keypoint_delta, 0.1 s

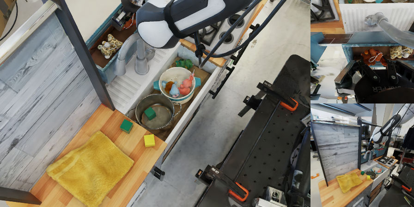R -86 677 527, -30 93 23, -58 2 -82, 59. Camera 948, 0 93 36, 100 0 0

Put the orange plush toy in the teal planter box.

R493508511479502467526501532
